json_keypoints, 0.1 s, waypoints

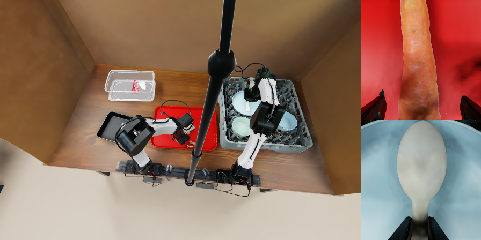R 459 -333 130, 17 -1 -99, -4 -100 0, 15. L 207 57 33, 16 -16 -97, -72 -69 0, 65. Camera -178 43 992, 47 3 -88, 9 -100 1
{"right": {"points": [438.7, -331.7, 247.8, 460.0, -315.1, 129.5, 458.6, -350.2, 129.6]}, "left": {"points": [188.8, 76.4, 150.5, 176.9, 27.8, 33.5, 237.9, 86.6, 33.5]}}

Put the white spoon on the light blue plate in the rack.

{"right": {"points": [436.4, -329.4, 239.7, 456.5, -304.1, 121.0, 454.3, -358.3, 121.5]}, "left": {"points": [191.0, 75.8, 137.7, 178.0, 28.9, 20.4, 237.9, 87.2, 20.2]}}
